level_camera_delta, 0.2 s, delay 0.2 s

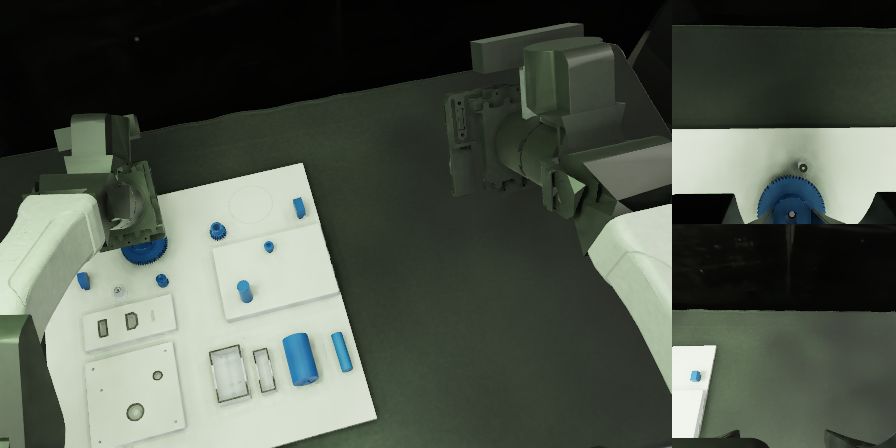R 158 592 394, -19 66 72, 97 1 24, 74. L -271 781 402, -14 86 48, 97 1 26, 30. Camera 819, -1 88 48, 100 1 0

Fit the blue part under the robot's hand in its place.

R500500500500500500500 L500505499500501499490
